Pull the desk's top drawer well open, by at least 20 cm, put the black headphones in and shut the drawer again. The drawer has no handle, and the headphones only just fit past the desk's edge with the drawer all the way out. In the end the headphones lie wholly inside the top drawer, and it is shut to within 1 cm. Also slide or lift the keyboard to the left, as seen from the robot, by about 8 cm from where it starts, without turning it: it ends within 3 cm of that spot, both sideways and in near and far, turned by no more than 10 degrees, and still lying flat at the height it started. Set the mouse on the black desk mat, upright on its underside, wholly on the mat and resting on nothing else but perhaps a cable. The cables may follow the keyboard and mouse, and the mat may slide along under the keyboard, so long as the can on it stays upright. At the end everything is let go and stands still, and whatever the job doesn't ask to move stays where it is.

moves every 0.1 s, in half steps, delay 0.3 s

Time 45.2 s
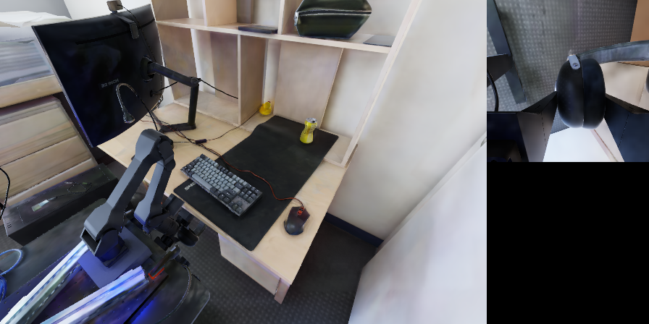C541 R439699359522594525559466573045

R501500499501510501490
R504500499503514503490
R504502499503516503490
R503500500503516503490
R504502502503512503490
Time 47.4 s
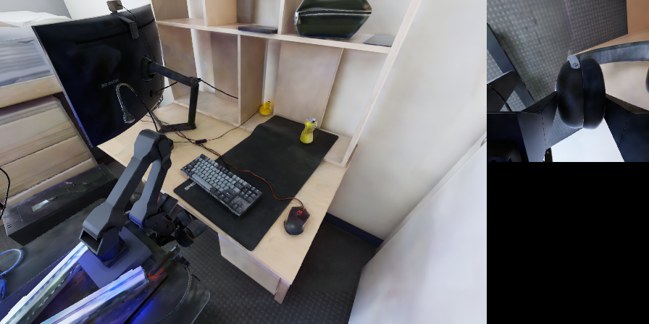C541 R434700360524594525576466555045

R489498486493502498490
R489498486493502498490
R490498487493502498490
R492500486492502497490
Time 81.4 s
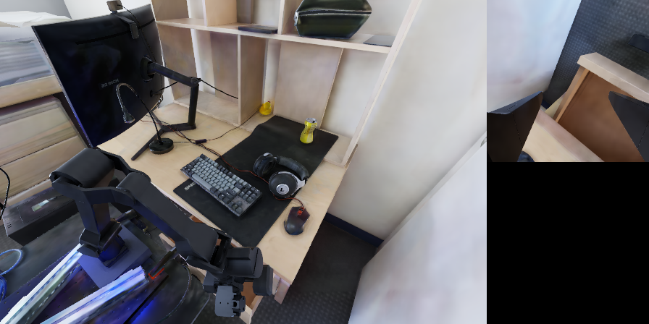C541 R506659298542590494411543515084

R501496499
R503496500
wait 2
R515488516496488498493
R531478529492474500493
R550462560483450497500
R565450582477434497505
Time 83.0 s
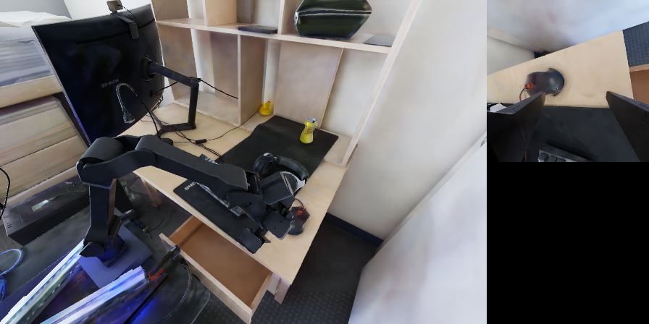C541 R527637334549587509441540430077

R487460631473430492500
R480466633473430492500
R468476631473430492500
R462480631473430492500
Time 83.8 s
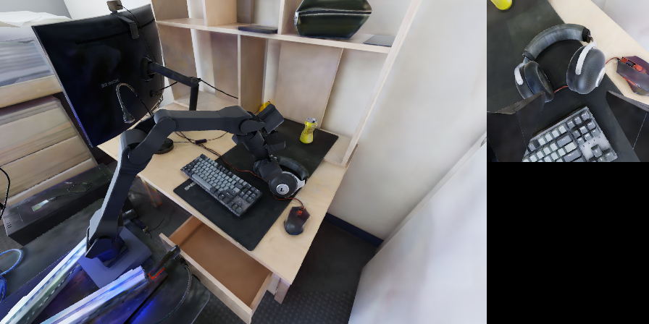C541 R523622386540588525535510407077

R485504525493484498500
R496502510
hold
hold
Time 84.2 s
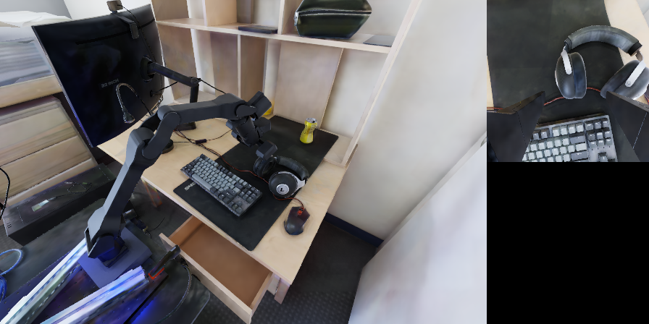C541 R515621402535589528562500422077

hold
hold
hold
R504514504500500503500
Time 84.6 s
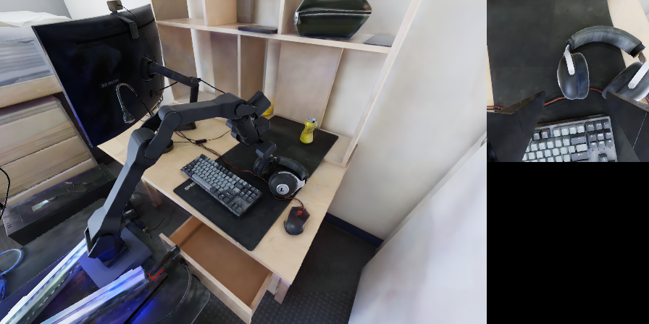C541 R515622402535590527563499423077

R511526509
R517542514498500504500
R519554517
R522558517500502503500
R524560519
R518548516
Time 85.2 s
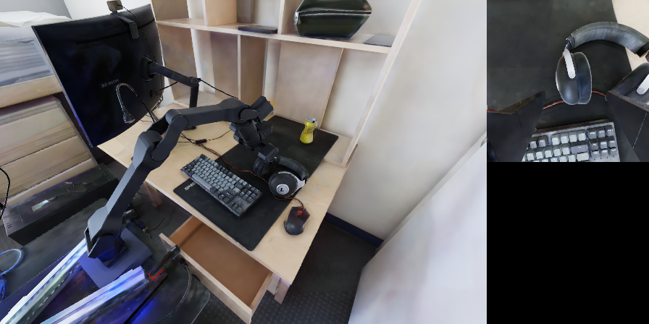C541 R518628404533591526563499423077

R512538513
R507520507
R503504503
hold
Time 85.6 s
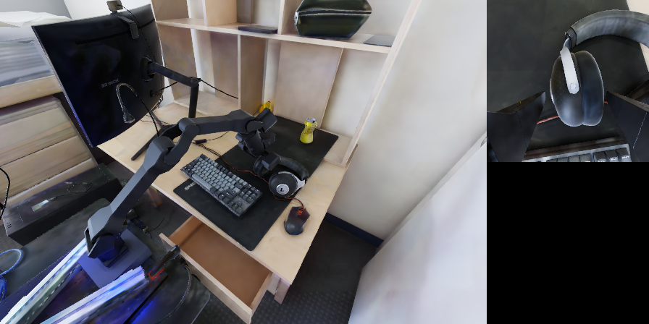C541 R521639407532591526563500422077

hold
R500498500500500500460
R500498500501500501460
R501498499500500500460
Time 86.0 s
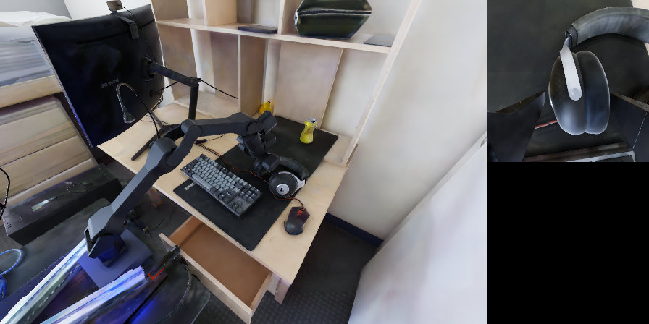C541 R522641408532591526563500422077

R501502499500500500460
R501500501500500500460
R501500499499500501460
R500498500500500500460
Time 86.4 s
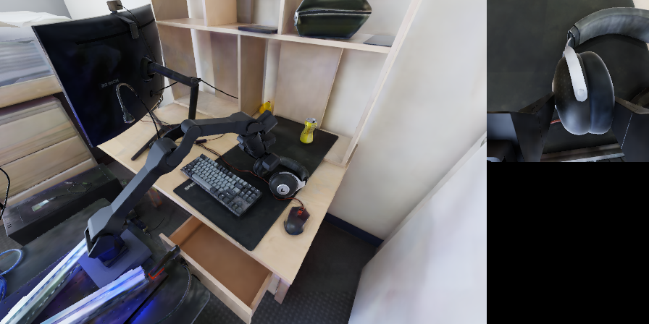C541 R522641408532591527563501423050

hold
hold
hold
hold
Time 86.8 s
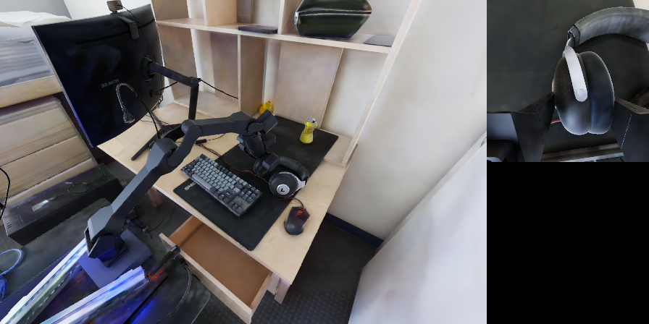C541 R522641408532591526563501423049

R500482500503500497490
R500464500506500494490
R496444496506500492490
R493428496509500489490
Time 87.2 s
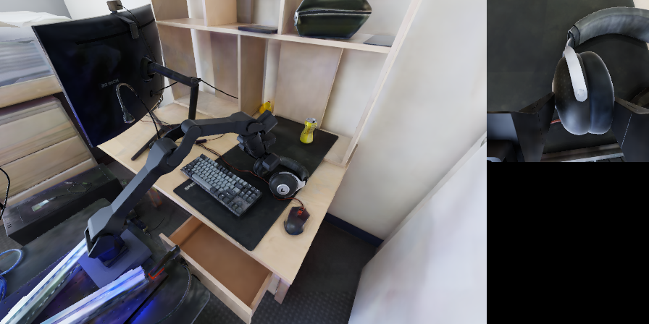C541 R522641408532591527563501423049

R483410486507496487490
R477392473507494487490
R461396451502488490490
R450410437497482494490
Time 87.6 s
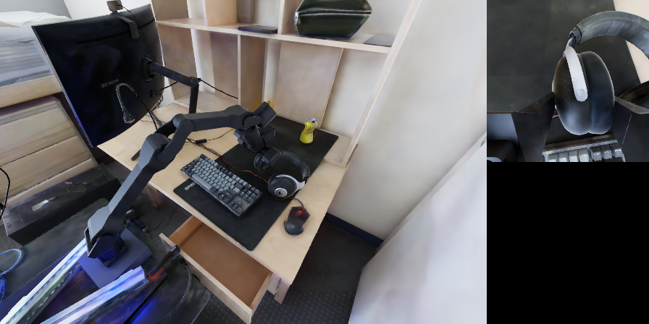C541 R521630406537588530563500422049

R439436422489480500490
R431452414486480503490
R425470408480482508490
R423484408479482512490
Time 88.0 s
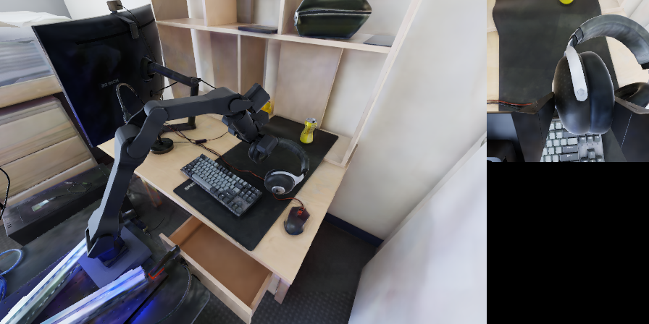C541 R514611396538586534569497428049

R421498406476488518490
R423510405471494519490
R421520406467498523490
R424528404463502525490
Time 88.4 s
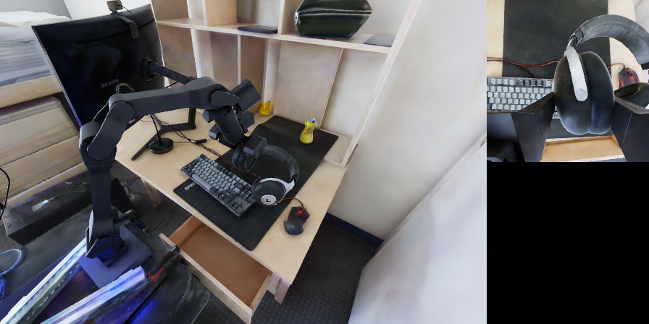C541 R499605378528593526578494438049

R426530402458506526490
R426534402456510526490
R427530401454510525490
R428528400453510523490
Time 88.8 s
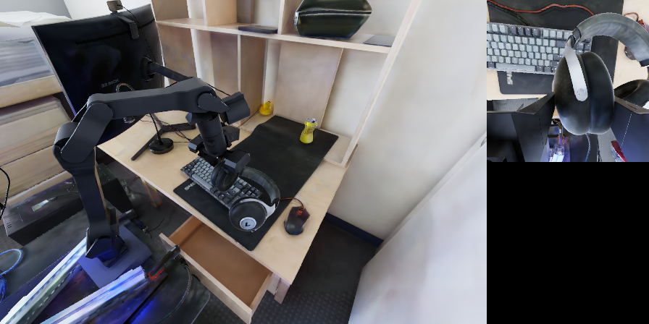C541 R483609358511599503580493440049

R434530400454508519490
R440534403459506515490
R451530428471502511490
R460522453486502508490
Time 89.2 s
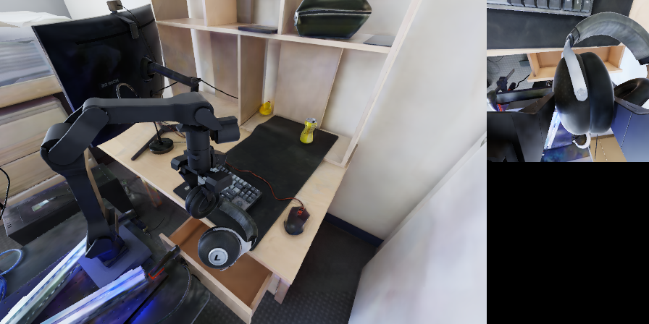C541 R468614338494596472578487439049

R481510480494500503490
R493504493
hold
hold
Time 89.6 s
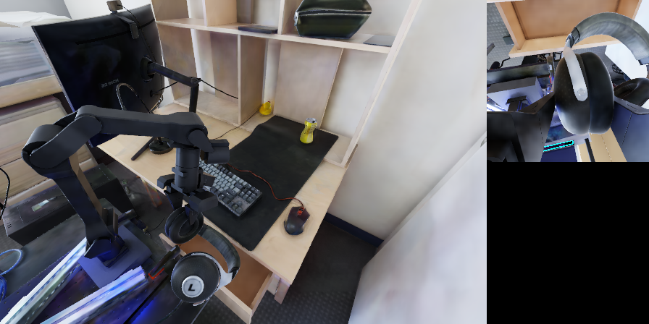C541 R459619325487589457578482439049

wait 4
R503506500498490507490
R507514502497480514490
R508520500497474520490
R508520500497474520490
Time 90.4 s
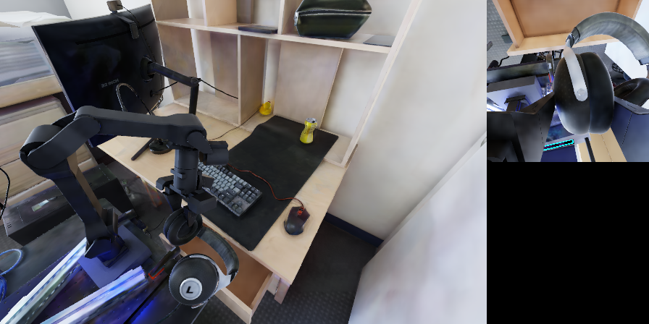C541 R459619325487589456578482440049

R511526500497466523490
R514532500497460528490
R516538502498458532490
R516540502501458533490
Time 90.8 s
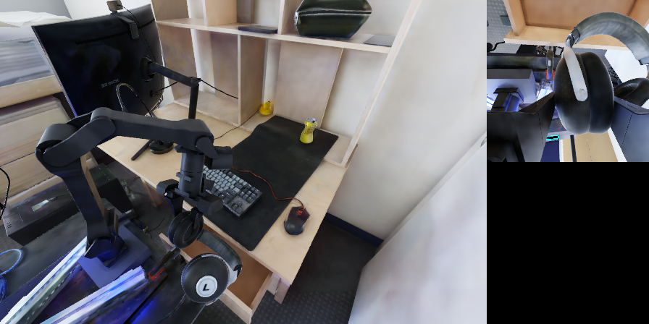C541 R461623324484586451589492455049

R516542502505460531490
R518544502508460531490
R516542502512466530490
R514538503514472526490
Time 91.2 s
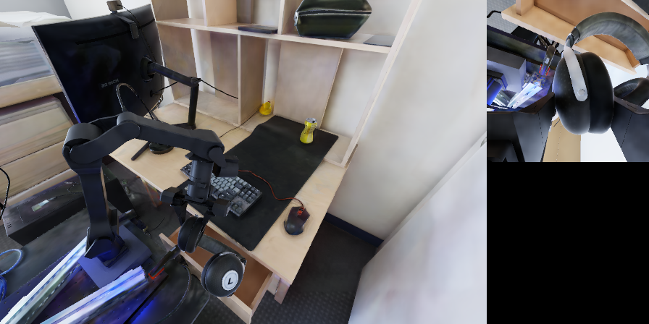C541 R464631324481582447598512483049

R506522503510486513490
R501508501504496504490
hold
hold
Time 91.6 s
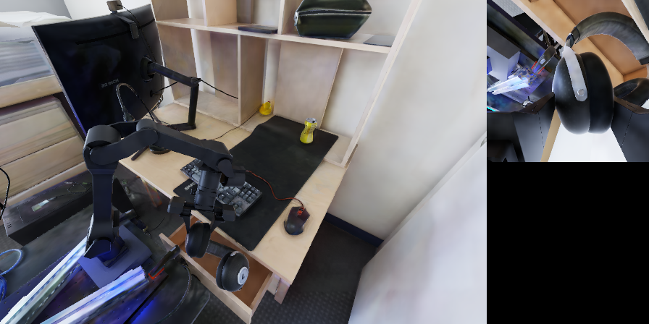C541 R467638324477582448595531506049

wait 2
R503510500508494506490
R507520499515490513490
R507530499525484517490
R507536502529484519490
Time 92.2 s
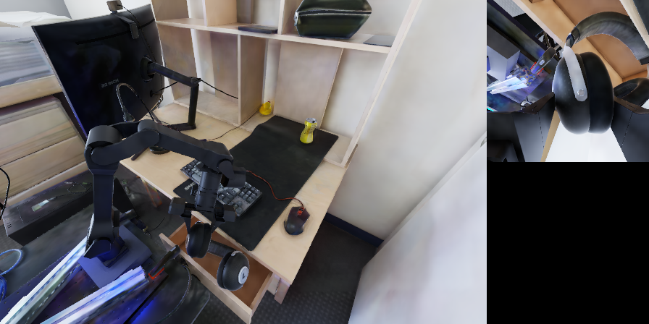C541 R467639324476583450595531508049

R504538504535484516490
R500540506536486515490
R493540513537490506490
R490538515535492499490
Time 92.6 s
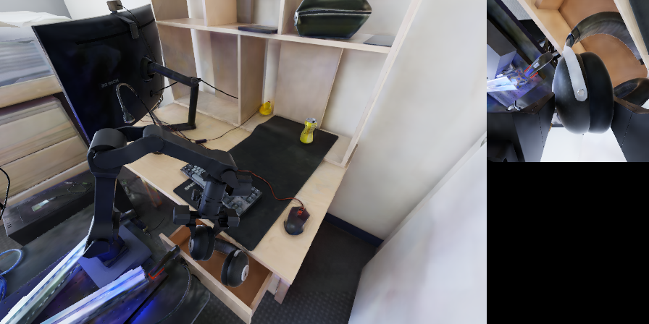C541 R469645324471588462589539523049

R485530520528496492490
R484524518523498489490
R481522518516500488490
R483520517512502486490
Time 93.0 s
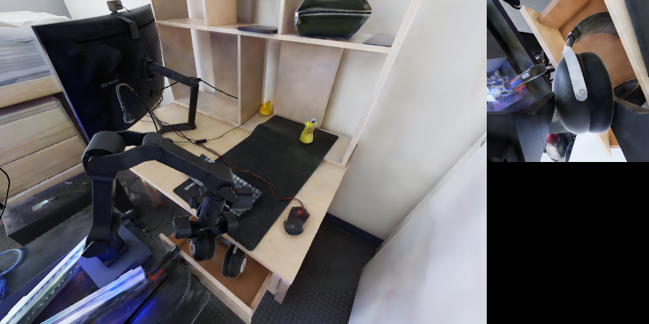C541 R467653327471594483586534538049

R483518517509502483490
R483518517507502482490
R484518515507502482490
R486516517507504482490
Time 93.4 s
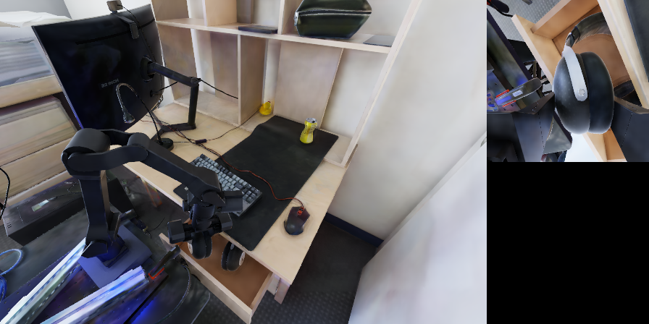C541 R464657330480598493589522541049

R486516517506506483490
R486516514505506482490
R486516514505506482490
R486516514505506482490
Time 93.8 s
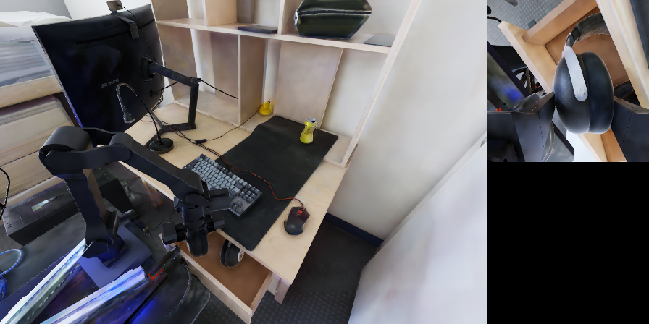C541 R461661333492600497592509539049

R488516511503508486490
R490514510503508486490
R493512510503508489490
R494510508504508490490
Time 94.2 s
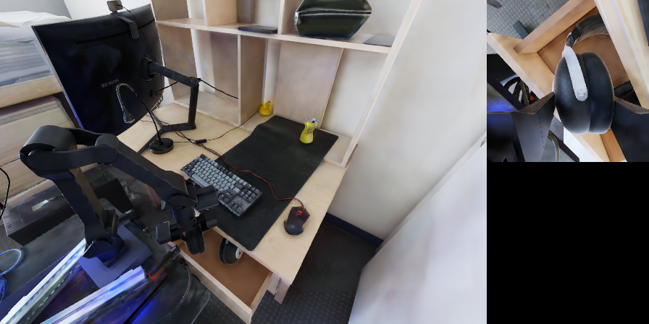C541 R458664336504600500594497535049

R494510508504508490490
R493510507504508490490
R494510508504510490490
R496510507504510490490
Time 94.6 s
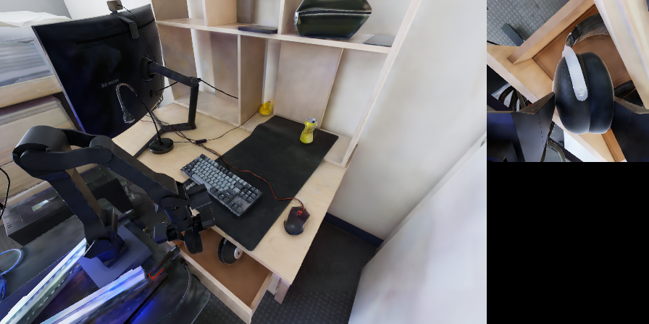C541 R456666338511599502595489530049

R496510507504510493490
R496510507504510493490
R496508507506512492490
R496510507506512492490
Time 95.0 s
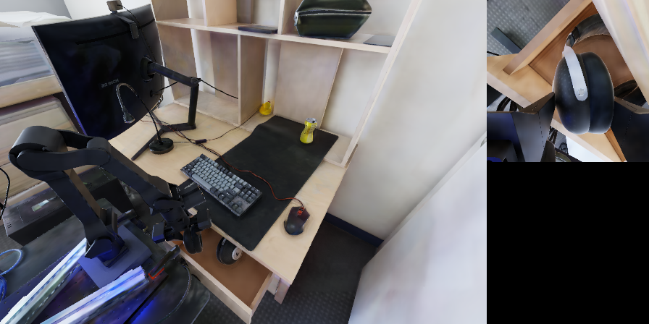C541 R455668339518598503596482523049

R496510507506512494490
R497510506506514494490
R497510503506514494490
R498510504507514493490
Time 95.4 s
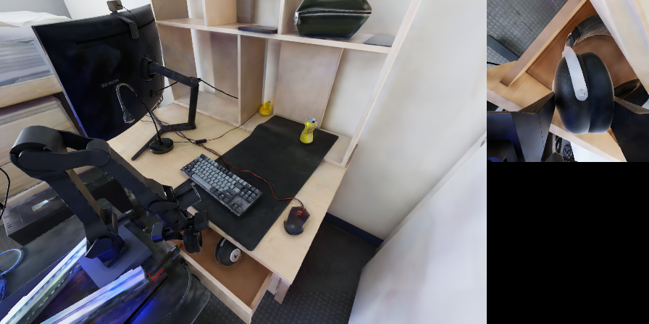C541 R454670340523597505596476515049

R498510504509514495490
R497510503509516497490
R498510504509516497490
R498510504509516497490
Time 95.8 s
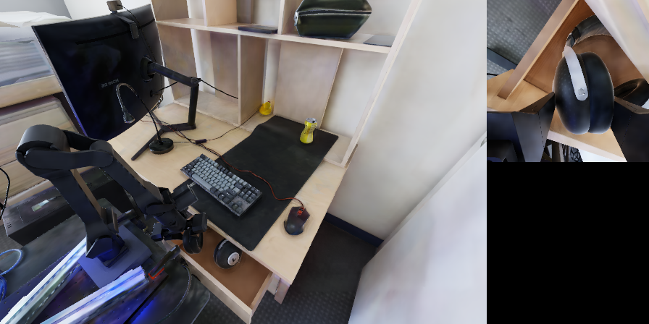C541 R454672341528596506596472504049

R500510503509516497490
R500508503509516497490
R500506503509514497490
R500508503509512497490
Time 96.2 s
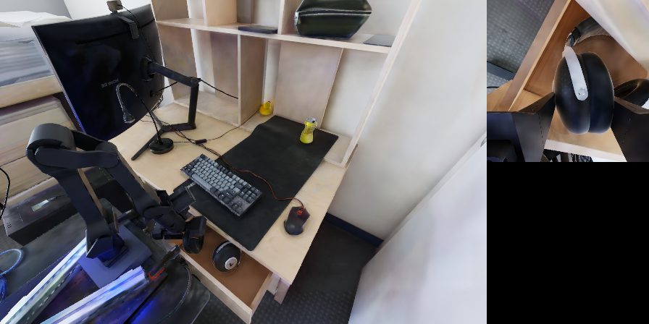C541 R454674342531595508595470492049

R499508501507512499490
R497508497506512500490
R499506499506512500490
R497508497506512500490
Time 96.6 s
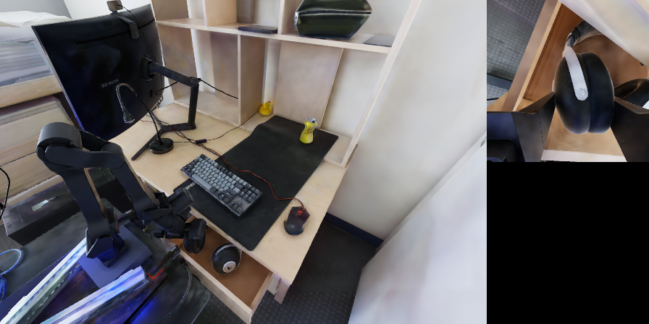C541 R454675343534593511593468481049

R496506498504508502490
R496502498
hold
hold
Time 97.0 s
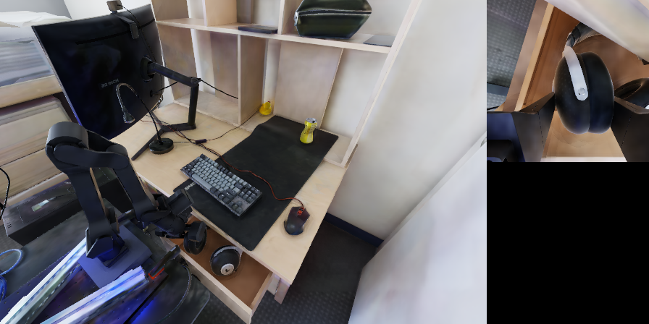C541 R454676343536593512591468473049

hold
hold
R500500500500500500524
R499502499500500500524
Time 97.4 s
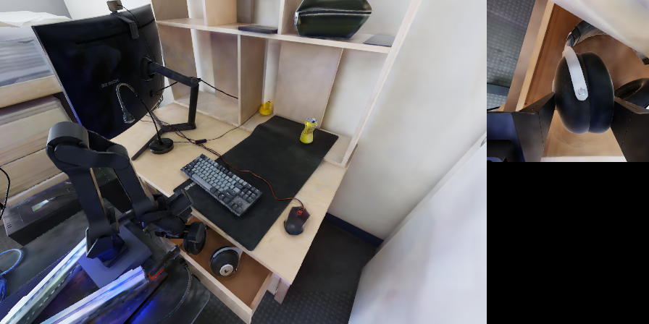C541 R454676343535593512591469472049

R500500500500500500523
hold
hold
hold
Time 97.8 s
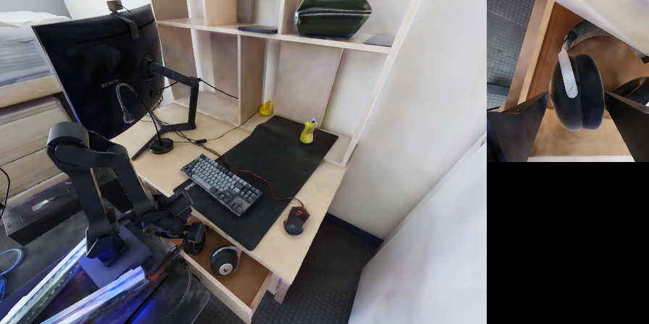C541 R454676342535593512591469472072

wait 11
R500496500
R497490500499498501500
R497486500
R496482498
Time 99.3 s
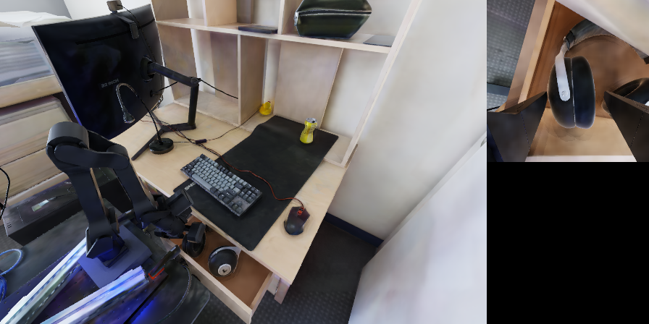C541 R454676342535593512591469472072

R494480497498498504500
R493480498
R493480498
R494480500500498503500
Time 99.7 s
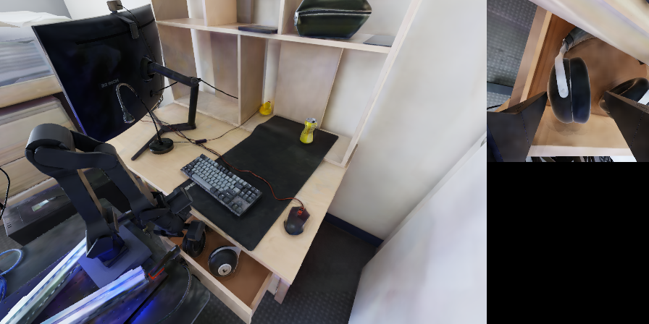C541 R454673342535593511591469472072

R494480497
R494478497
R494476497
R497474497
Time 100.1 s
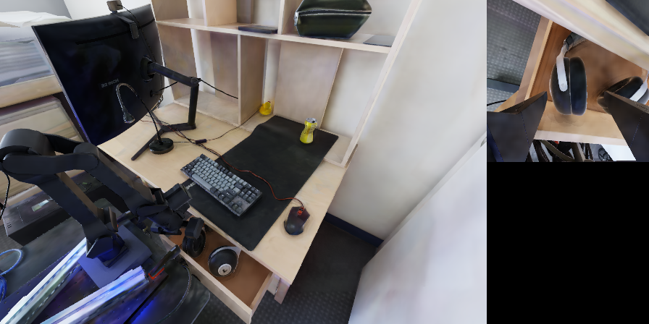C541 R453669342533594511592471474072

R499458496
R497442494
R493426490501502499500
R486418483502502496500
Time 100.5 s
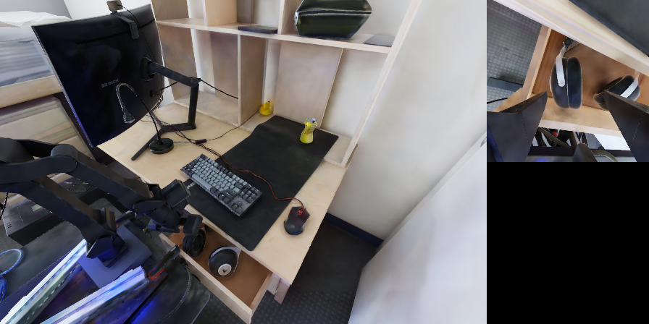C541 R452663342533594511592471474072

R486434483502502496500
R489454486502502496500
R495478491
R496494498
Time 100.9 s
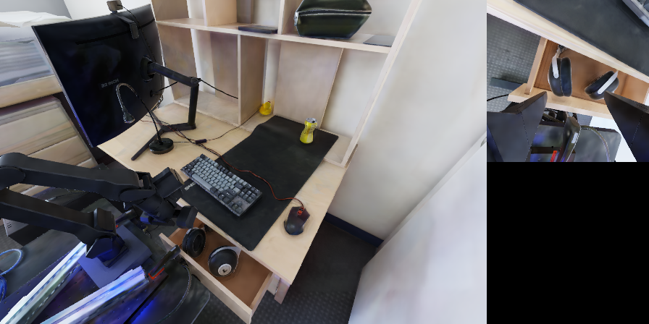C541 R451649339534593511591470472072

hold
hold
hold
hold
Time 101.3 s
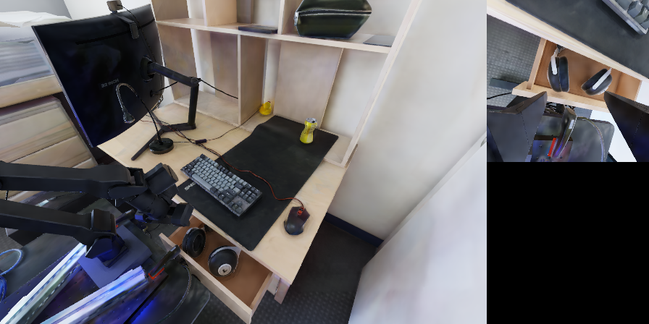C541 R450645338536593512591468472072

R516496488490492501514
R533490479482482504514
R560486459470466506506
R575488442463456511500
